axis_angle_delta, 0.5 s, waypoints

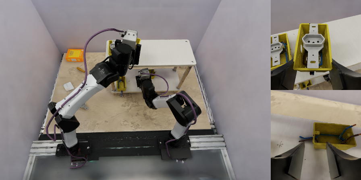R 419 -139 136, 98 8 -16, 10 -99 12, 45. L 368 -53 441, 94 -29 -20, -29 -96 -2, 60. Camera -166 -26 983, 50 -6 -87, -7 -100 3

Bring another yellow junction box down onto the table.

right position: 0.0 0.0 0.0; gripper: 4.6
left position: 3.3 -0.6 -3.7; rotation: -0.11 -0.07 0.99 12.2; gripper: 1.9
